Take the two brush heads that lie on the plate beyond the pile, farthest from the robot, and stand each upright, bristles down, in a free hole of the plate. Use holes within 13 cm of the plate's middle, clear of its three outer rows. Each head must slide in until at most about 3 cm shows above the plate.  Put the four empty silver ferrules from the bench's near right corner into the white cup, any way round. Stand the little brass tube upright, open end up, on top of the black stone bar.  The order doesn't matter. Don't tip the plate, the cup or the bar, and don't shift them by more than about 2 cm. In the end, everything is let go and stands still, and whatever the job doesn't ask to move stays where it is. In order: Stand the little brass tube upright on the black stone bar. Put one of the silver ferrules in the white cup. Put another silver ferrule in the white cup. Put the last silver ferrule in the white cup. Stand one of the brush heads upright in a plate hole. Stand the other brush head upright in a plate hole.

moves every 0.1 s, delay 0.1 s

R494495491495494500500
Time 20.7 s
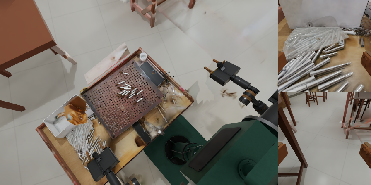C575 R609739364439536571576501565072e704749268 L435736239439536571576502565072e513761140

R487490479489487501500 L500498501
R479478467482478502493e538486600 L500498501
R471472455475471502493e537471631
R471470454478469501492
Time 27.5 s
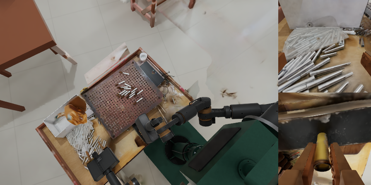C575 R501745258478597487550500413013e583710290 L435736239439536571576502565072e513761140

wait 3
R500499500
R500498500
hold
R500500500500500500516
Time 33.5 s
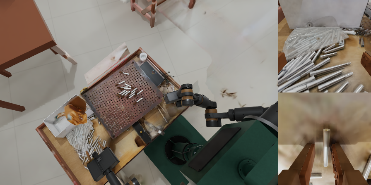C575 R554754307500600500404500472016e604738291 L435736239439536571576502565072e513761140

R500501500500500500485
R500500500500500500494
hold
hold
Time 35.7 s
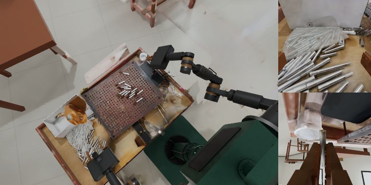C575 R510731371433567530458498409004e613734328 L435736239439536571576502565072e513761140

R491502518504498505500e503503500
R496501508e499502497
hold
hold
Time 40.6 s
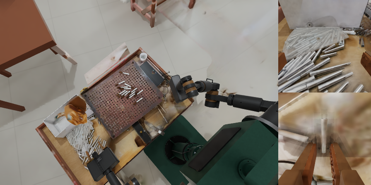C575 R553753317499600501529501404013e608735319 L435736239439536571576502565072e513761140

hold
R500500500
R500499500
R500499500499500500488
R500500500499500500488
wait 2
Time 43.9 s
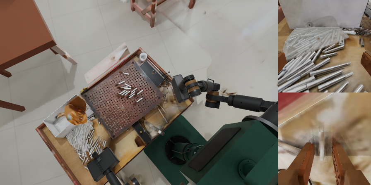C575 R556753317500600500527500404017e610736319 L435736239439536571576502565072e513761140

R500500500
R500500500
R500500500
R500499500
R500498499
R501499499
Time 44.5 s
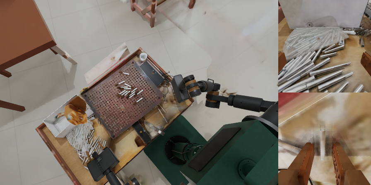C575 R556753317500600500527500404017e610736319 L435736239439536571576502565072e513761140

hold
hold
R500500500500500500483
R500501500500500500483
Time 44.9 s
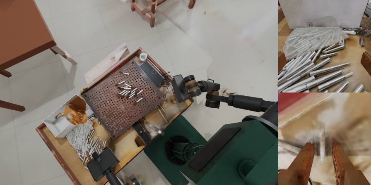C575 R556753317500600500527500404013e610736319 L435736239439536571576502565072e513761140

R500501500500500500492
hold
hold
hold
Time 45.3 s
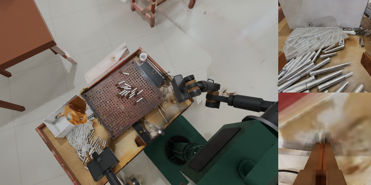C575 R556753317500600500527500404000e610736319 L435736239439536571576502565072e513761140

R500492500500500500516
R500485501500500500516
R499476501500500500512
R499469500
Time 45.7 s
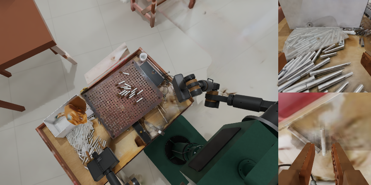C575 R557748317501600500527500404016e608734319 L435736239439536571576502565072e513761140

R498477500
R499486500
R500493500
hold
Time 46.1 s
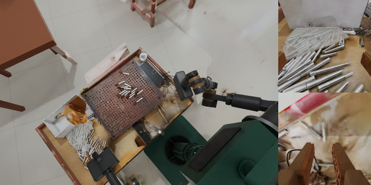C575 R557740317500600500528500404017e603730319 L435736239439536571576502565072e513761140

hold
hold
R500509500500498501500
R501518500500495501500
R502523501500495500500
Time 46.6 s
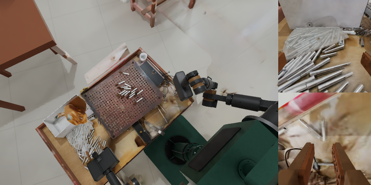C575 R556742317499600499530500405017e604731319 L435736239439536571576502565072e513761140

R501524501500496499500
R501520500
R501515500
R500507500
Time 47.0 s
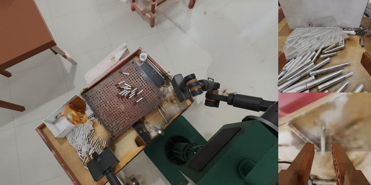C575 R557751317500600499534500406017e609735320 L435736239439536571576502565072e513761140

hold
hold
hold
R500502501
R500503500
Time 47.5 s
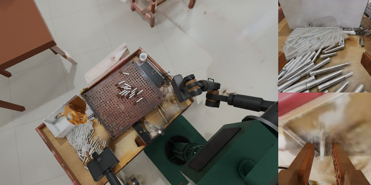C575 R557752317500600499534499406017e610736320 L435736239439536571576502565072e513761140

R500503500
R500503500
R500500500
R500500500
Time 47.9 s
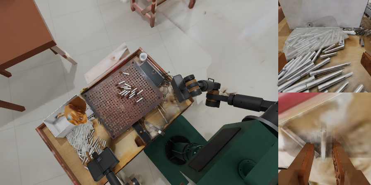C575 R556753317500600500534500406017e610736320 L435736239439536571576502565072e513761140

R500500500
R500498500
R501498500
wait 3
R500500500500500500483
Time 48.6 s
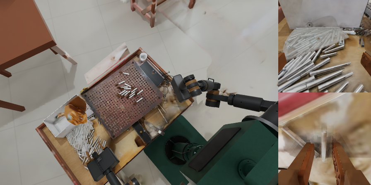C575 R557753317500600500534500406017e610736320 L435736239439536571576502565072e513761140

R500500500500500500483
R500500500500500500492
hold
hold
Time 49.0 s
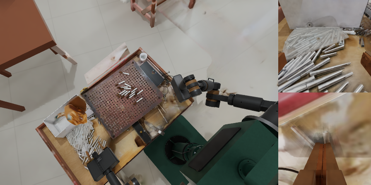C575 R557753317500600500534500406000e610736320 L435736239439536571576502565072e513761140

hold
R500493500500500500516
R500485500500500500516
R499475499500500500512
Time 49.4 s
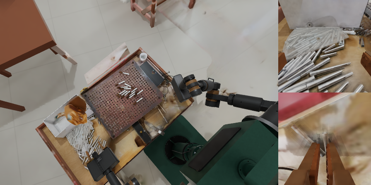C575 R557751317501600500535500406011e609735320 L435736239439536571576502565072e513761140

R498468499
R497475500
R498485500
R500494500
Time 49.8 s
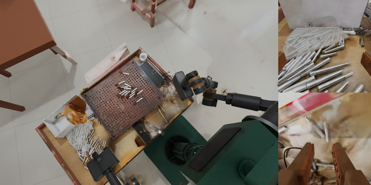C575 R557740317500600500535500406017e603729320 L435736239439536571576502565072e513761140

hold
hold
hold
R501509499500495500500
R501518498500489501500
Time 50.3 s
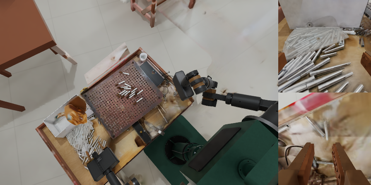C575 R556740317500600500536500407017e603729320 L435736239439536571576502565072e513761140

R502523499500490500500
R502525499500493500500
R501520499500496500500
R502516500
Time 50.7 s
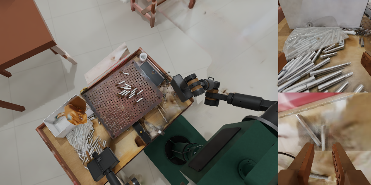C575 R557749316499600499548500412017e609734322 L435736239439536571576502565072e513761140

R501508500
hold
hold
hold
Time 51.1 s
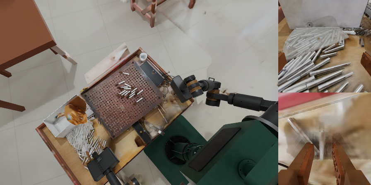C575 R557752316500600499548499412017e611736322 L435736239439536571576502565072e513761140

R500502500
R500503500
R500503500
R500503500
R500500500
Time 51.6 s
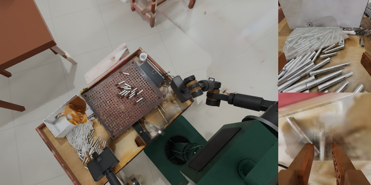C575 R557753316499600500548500413017e611736322 L435736239439536571576502565072e513761140

R500500500
R500500500
R500498500
R501498500
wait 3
R500500500500500500483
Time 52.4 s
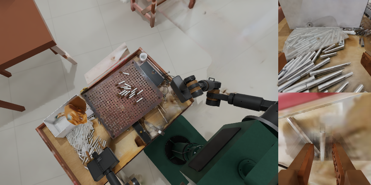C575 R557753316499600500549500413017e611736322 L435736239439536571576502565072e513761140

R500500500500500500483
R500500500500500500492
hold
hold
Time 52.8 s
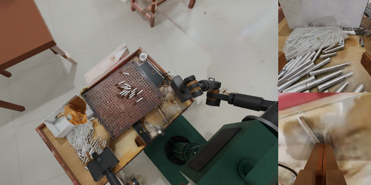C575 R557753316499600500549500413000e611736322 L435736239439536571576502565072e513761140

hold
R500493499500500500516
R500485500500500500516
R498475500500500500512
R498467500
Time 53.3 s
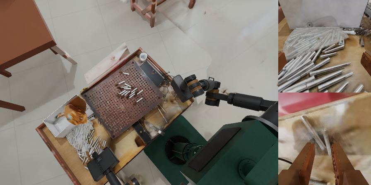C575 R557748316500600500549500413016e609734322 L435736239439536571576502565072e513761140

R498475500
R498485500
R500493500
hold
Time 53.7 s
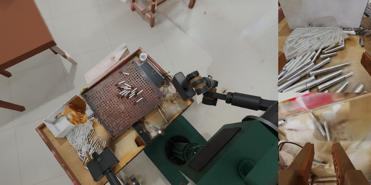C575 R557739316500600500549500413017e603729322 L435736239439536571576502565072e513761140

hold
hold
R501509499500493500500
R502517497500486500500
R503522498500487500500
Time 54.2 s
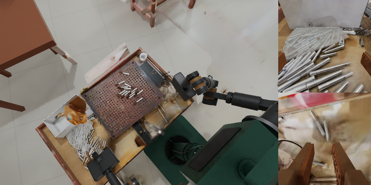C575 R557741316500600500555500417017e605730322 L435736239439536571576502565072e513761140

R502524498500488500500
R502521499501493499500
R502518500
R501510500
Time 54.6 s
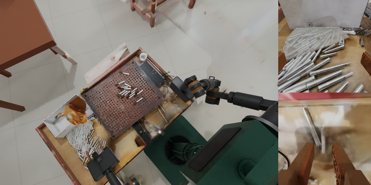C575 R558750315500600500566500425017e610734324 L435736239439536571576502565072e513761140

R501502500
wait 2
R500502500
R500503500
R500503500
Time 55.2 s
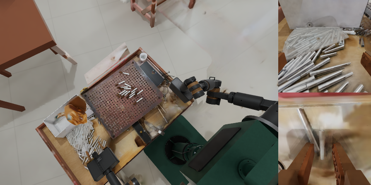C575 R558752315500600500566500425017e611735324 L435736239439536571576502565072e513761140

R500503500
R500503500
R500500500
R500500500
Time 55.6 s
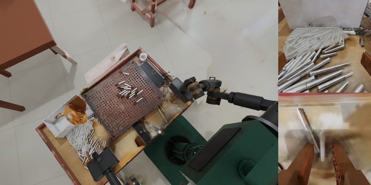C575 R558753315500600500566500425017e612735324 L435736239439536571576502565072e513761140

R500500500
R500499500
R501498499
R501498499
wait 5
R500501500500500500483
R500501500500500500483
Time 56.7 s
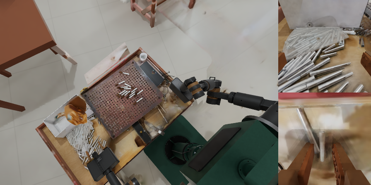C575 R558753315500600501566501425009e612735324 L435736239439536571576502565072e513761140

R500500500500500500492
hold
hold
hold
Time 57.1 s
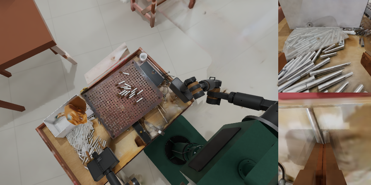C575 R558753315500600500566500425000e611735324 L435736239439536571576502565072e513761140

R500492500500500500516
R500485501500500500516
R498475500500500500512
R498467500
R498475500
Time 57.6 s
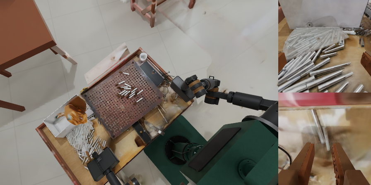C575 R558745315501600501566500425017e608732324 L435736239439536571576502565072e513761140

R499485500
R500493501
R499498500
hold
